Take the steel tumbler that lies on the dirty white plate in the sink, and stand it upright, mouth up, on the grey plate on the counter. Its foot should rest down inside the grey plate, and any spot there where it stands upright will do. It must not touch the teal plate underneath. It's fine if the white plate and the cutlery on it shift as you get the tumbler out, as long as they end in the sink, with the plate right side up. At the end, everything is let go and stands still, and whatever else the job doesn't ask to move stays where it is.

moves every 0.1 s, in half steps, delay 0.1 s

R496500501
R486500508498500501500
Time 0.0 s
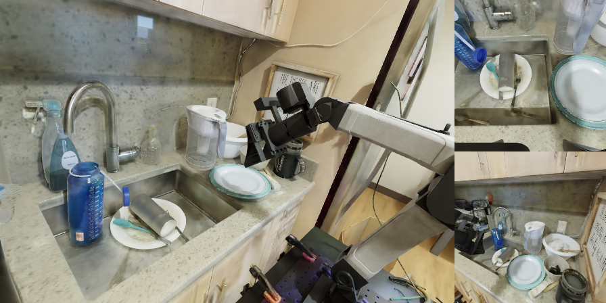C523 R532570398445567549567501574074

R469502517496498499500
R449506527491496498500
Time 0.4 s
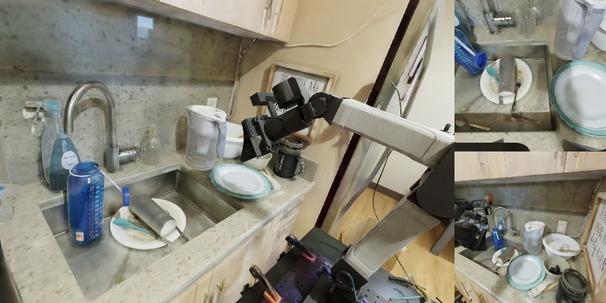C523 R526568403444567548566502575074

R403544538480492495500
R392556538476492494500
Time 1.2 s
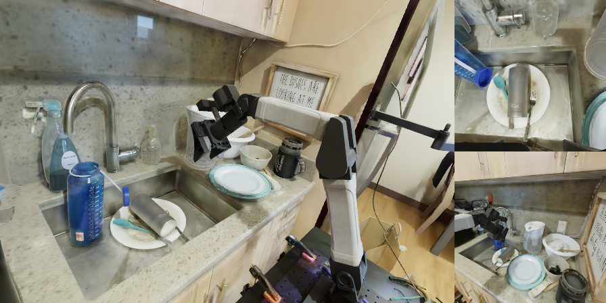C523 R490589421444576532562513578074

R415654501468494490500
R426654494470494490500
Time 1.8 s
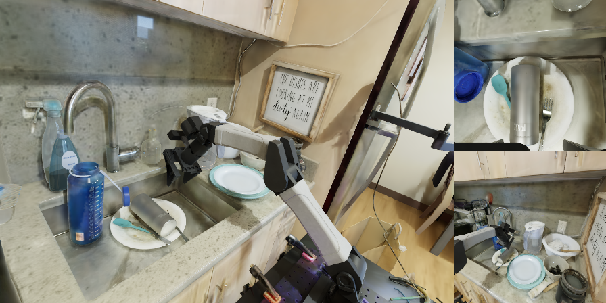C523 R472620425446583517559523577074

R482596474481498491500
R492570473483498492500
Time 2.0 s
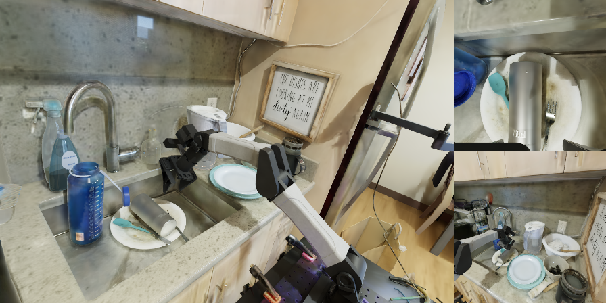C523 R470627425447583515559524577074

R501548473486498494500
R504534476488498495500
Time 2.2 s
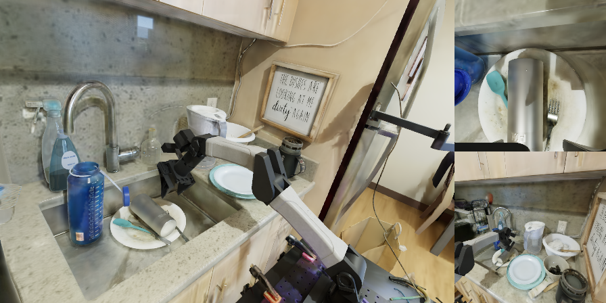C523 R469629424447584513559525577074

R503530481490500494500
R505530480490500494500
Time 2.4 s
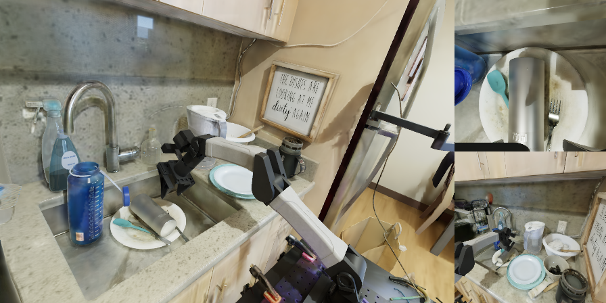C523 R469629424447584513559526577074

R505530480490500494500
R505530482492498494500
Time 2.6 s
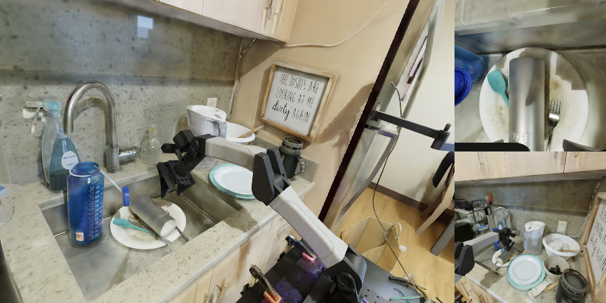C523 R469629424447584513559526576074

R505530482492498494500
R506530484492498494500
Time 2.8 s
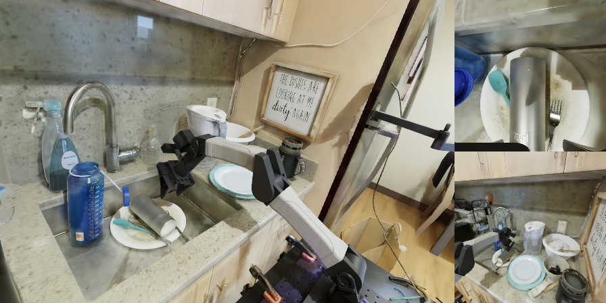C523 R469629423447584512559527576074

R507528488494500493500
R509518493496500495500
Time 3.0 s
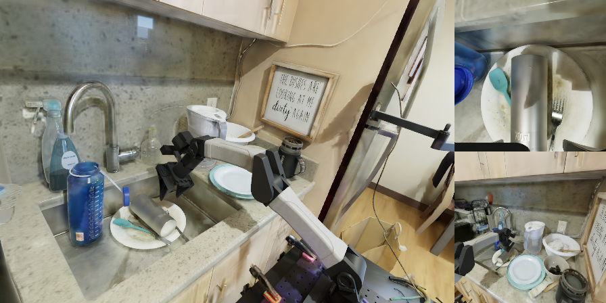C523 R469632422448585510559527576074

R506506498
hold
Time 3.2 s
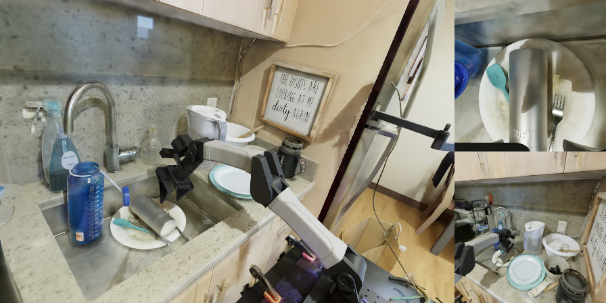C523 R470633421449586509559527576074

R501496504
R499494504
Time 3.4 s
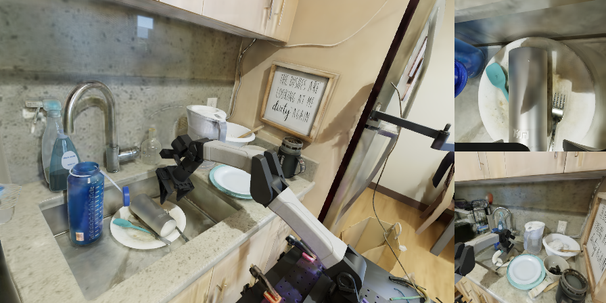C523 R470633421449586509559527576074

R499494504
R499494504
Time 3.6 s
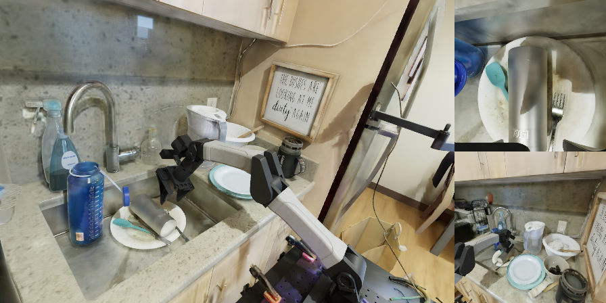C523 R470634421450586509559527576074

R499492504
R499494504
R499494504
R499494504
R496508499500500500500
R492524494
R484548482496498499500
R477572471493496498500
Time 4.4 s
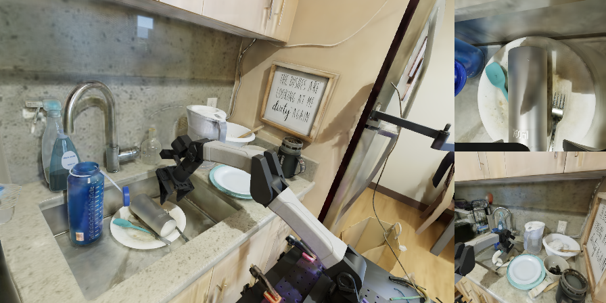C523 R470635420450586508559527576074

R472584466493496498500
R472588468493498498500
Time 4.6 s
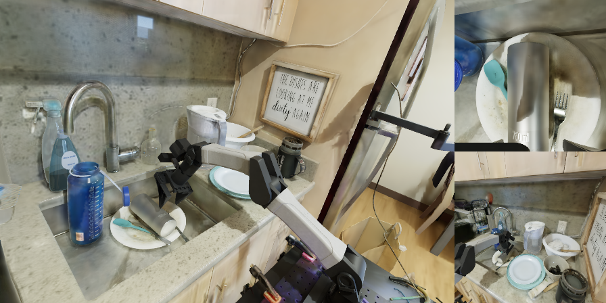C523 R469640418451587507559527576074

R477568477
R478548489
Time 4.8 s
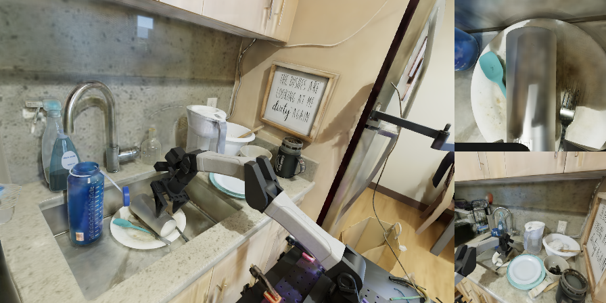C523 R468647415453588504559528576074

R479536498
R481536499
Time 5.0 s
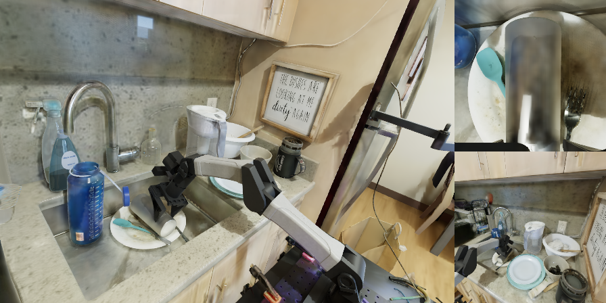C523 R466648415452587505559528576074

R486542496
R491546490
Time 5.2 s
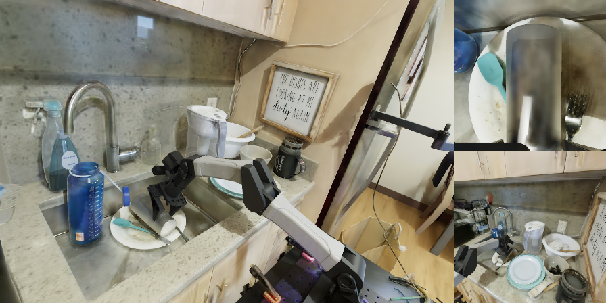C523 R465649416450587506558528576074

R493546490
R493544490
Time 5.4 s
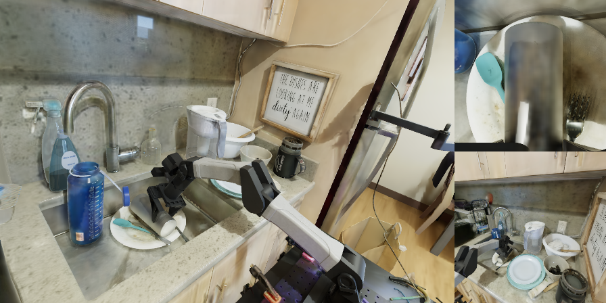C523 R465651415451587505558529576074

R492542492
R492540492
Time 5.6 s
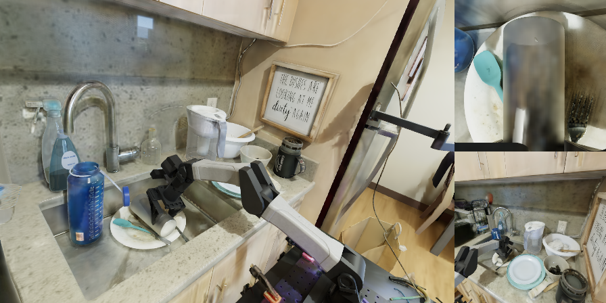C523 R465653415451587505558529576074

R492530494
R491520496
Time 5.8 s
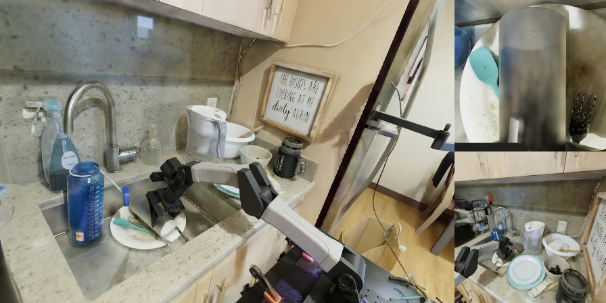C523 R465656414452588504559529576074

R489510499
R490508501
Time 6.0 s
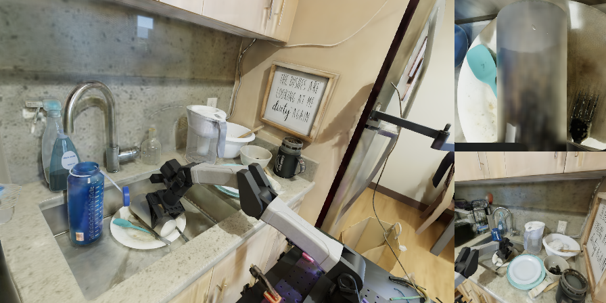C523 R465656414452587504559529576074

R492508500
R493510498
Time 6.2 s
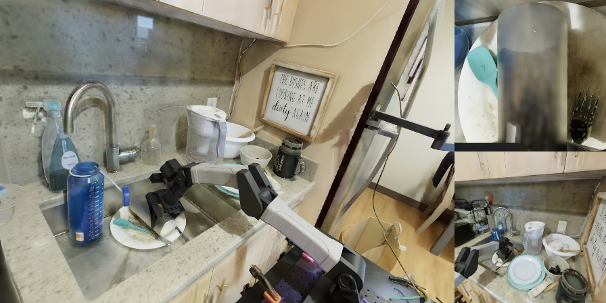C523 R465656414451587504559529576074

R493510498
R495510497
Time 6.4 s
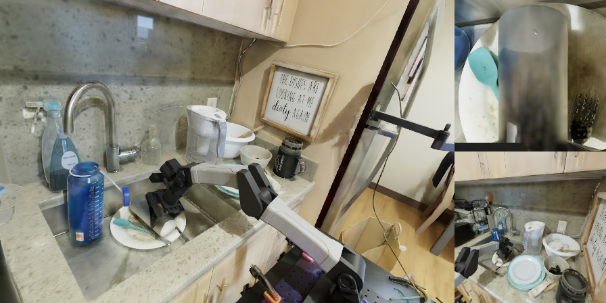C523 R464656414451587505558529576074

R499510498
R501504502
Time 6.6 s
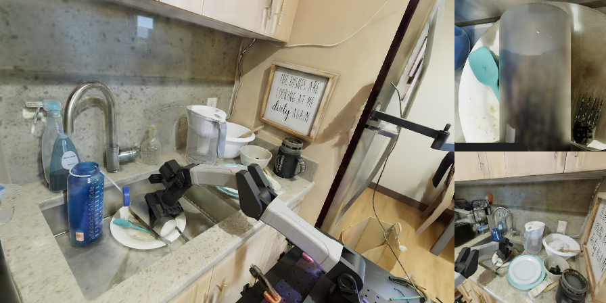C523 R464658413451587504559529576074

R499496504
R497492505
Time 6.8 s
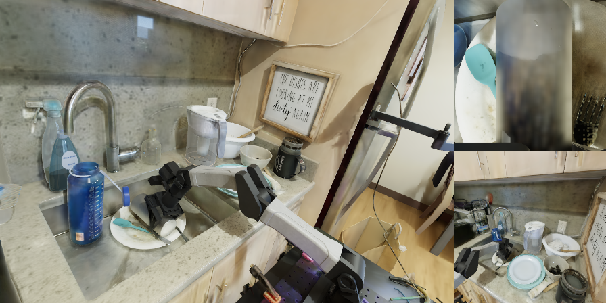C523 R464658413451587504559529576074

R499492504
R499494504
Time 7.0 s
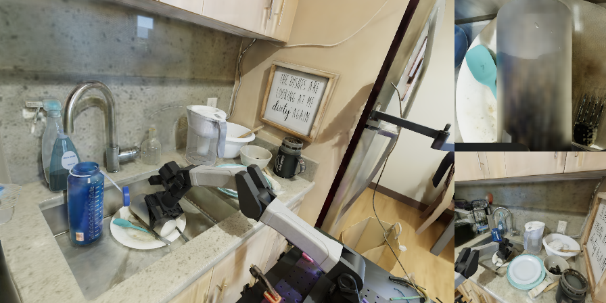C523 R464658413451587504559529576074

R501496504
R501496502
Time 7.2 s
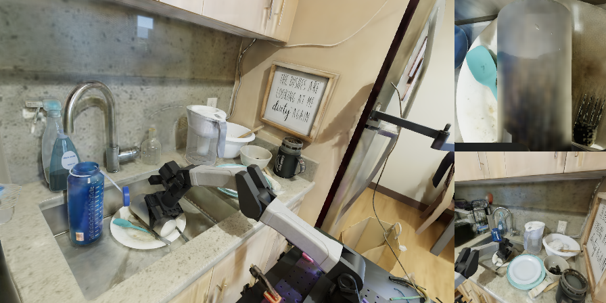C523 R464657413451587505559529576074

hold
hold
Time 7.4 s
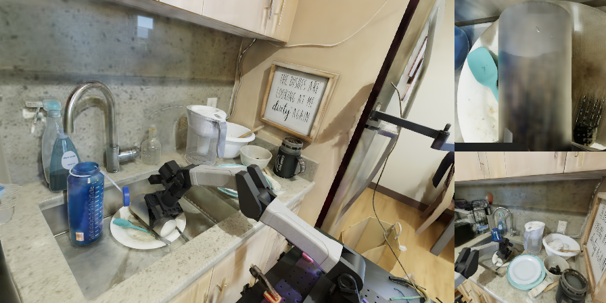C523 R464657414451587505559529576074

hold
R502498501500500500460
R502498499500500500460
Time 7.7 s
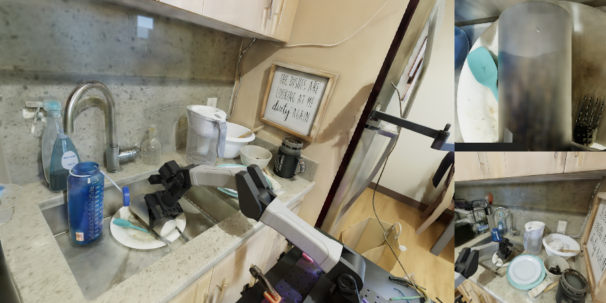C523 R464657414451587505559529576069

R502500499500500500460
R502500499500500500460
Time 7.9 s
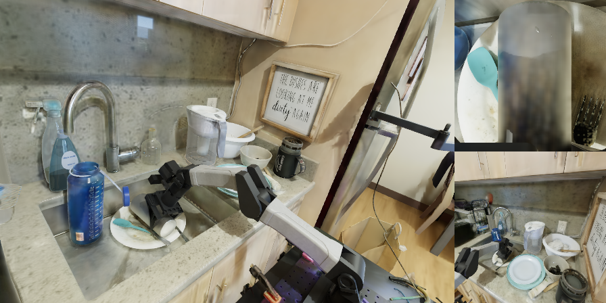C523 R464657413451587505558529576069

R502500499500500500460
hold
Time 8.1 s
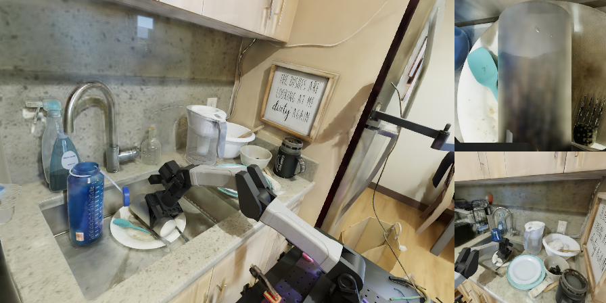C523 R463657414450587505558529576069

R503500497
R503494497
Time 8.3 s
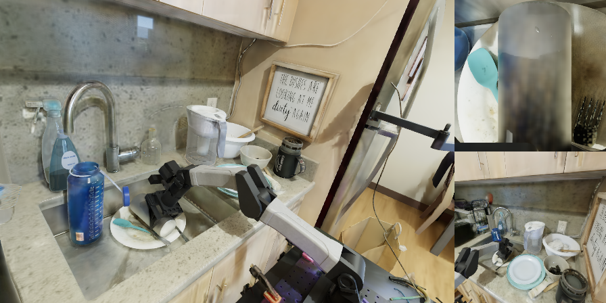C523 R463657414450586505558529576069

R504490499
R506474498501500498490
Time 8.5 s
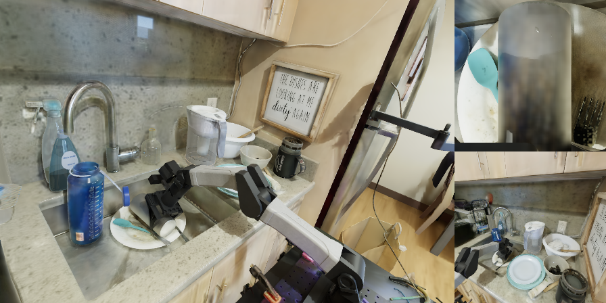C523 R463657414450586505558529576069

R506456498504500499490
R510428499507502502490
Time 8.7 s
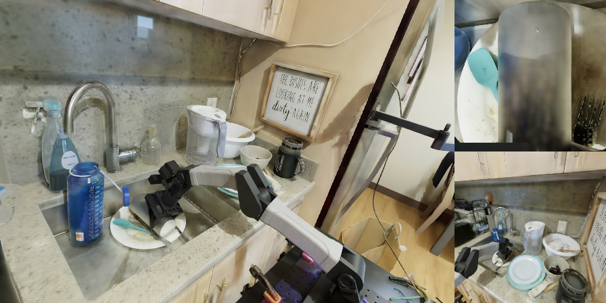C523 R464657414451587505559529576069

R509402504512504505490
R508374508518508512490
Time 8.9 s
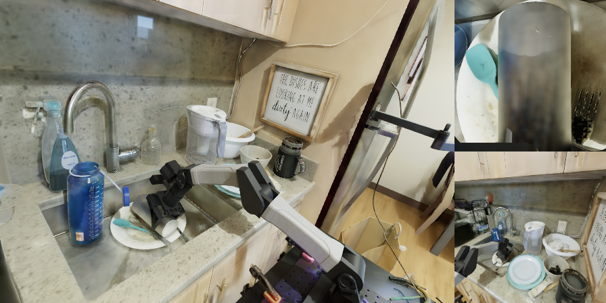C523 R468656412454589505561527575069

R497346519527508522490
R476356525528506527490
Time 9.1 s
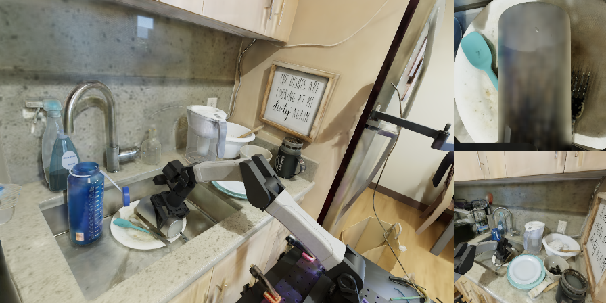C523 R474653410459591506563524574069

R466340534535508536490
R452370536533506536490
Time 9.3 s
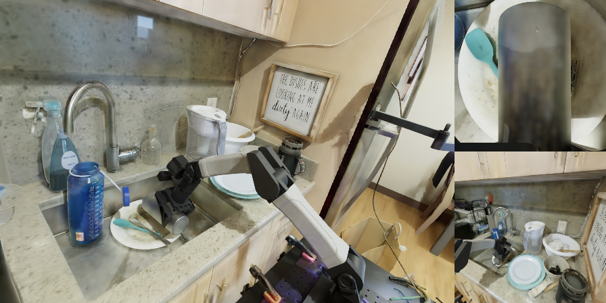C523 R475645411456589512564522574069

R475368528534508534490
R489358526539510535490
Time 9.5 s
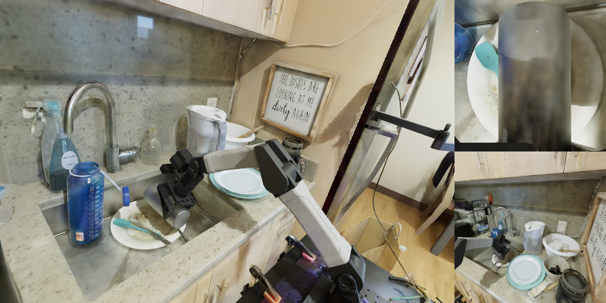C523 R476640412453587518564520574069

R509342524544514538490
R490354530537510537490
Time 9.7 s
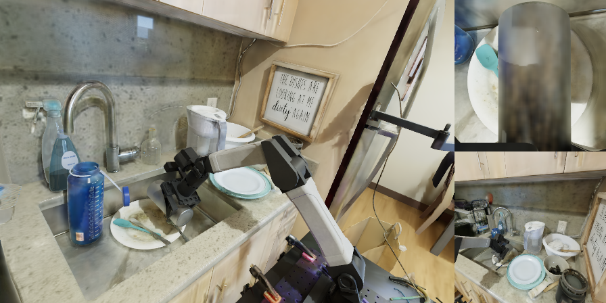C523 R482637410454586523566516573069

R487340541543512544490
R497336549548514547490
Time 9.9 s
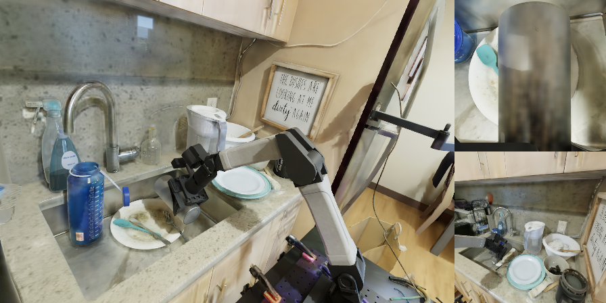C523 R483629410450581530567515573069

R536338546552518544490
R519360545543512536490
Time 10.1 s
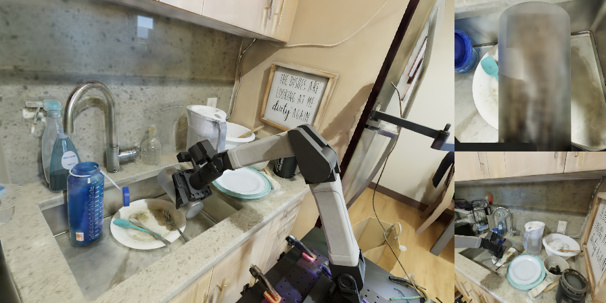C523 R489624409448577537568512572069

R519354555549514540490
R521362567549514540490
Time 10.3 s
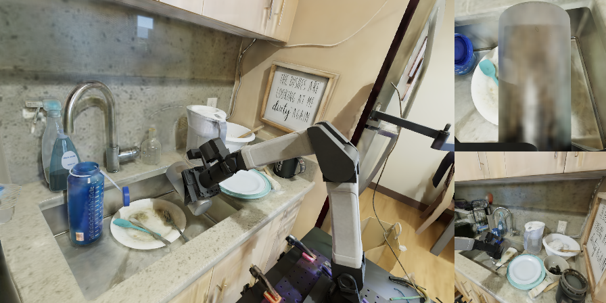C523 R493618411445571544570510571069

R543370563548514537490
R544368567550514536490
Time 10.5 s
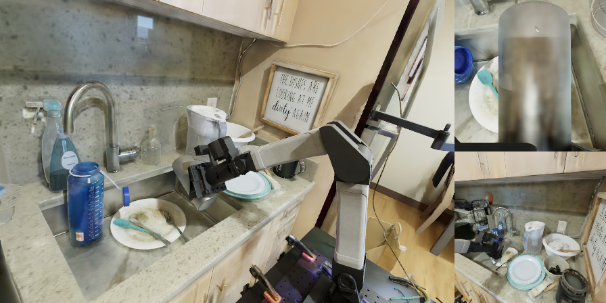C523 R499614412444566550572508569069

R515380560543510534490
R515382560543508534490
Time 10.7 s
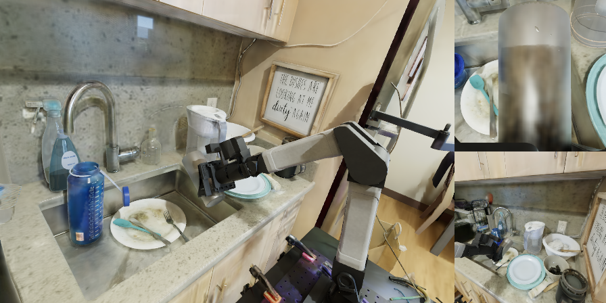C523 R505611415444561557574506567069

R520386565545508533490
R542386567547510535490
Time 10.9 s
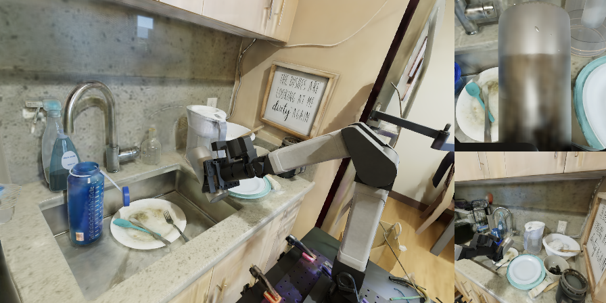C523 R507609417443556561575505566069

R527390559542508530490
R523388566544508531490
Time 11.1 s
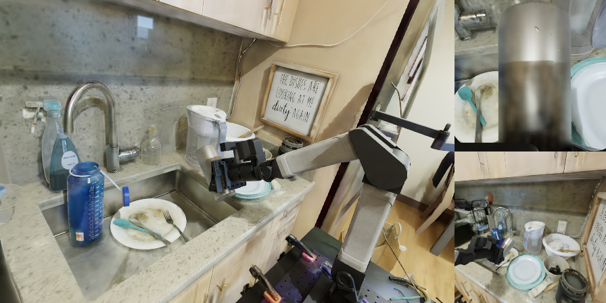C523 R514608420445552566578503563069

R522386571547508535490
R536388577550508536490
